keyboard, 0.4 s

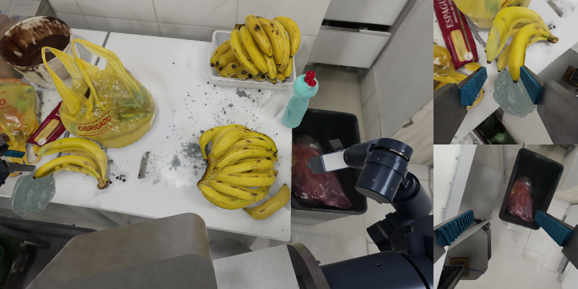R 319 798 328, -6 95 31, 98 -1 21, 92. L -500 707 293, 33 91 27, 70 -4 -71, 48. Camera 818, 0 90 43, 100 0 0

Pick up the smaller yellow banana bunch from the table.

R> x1 L> d5 r10 w17 i4 e9 l2 x2
